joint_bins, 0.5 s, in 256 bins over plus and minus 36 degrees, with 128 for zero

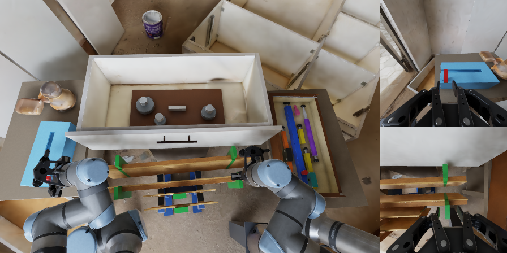R joints -34 -54 -144 -68 86 48, 266 -231 641, 10 1 -99, 13 -99 0, 52. L joints -69 -49 -150 -48 137 -60, 216 497 735, -2 78 -63, 100 2 -1, 37. Camera 148 6 1476, 37 -1 -93, 4 -100 2

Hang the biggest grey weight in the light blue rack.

128 128 128 128 128 128 151 128 128 129 126 128 128 192
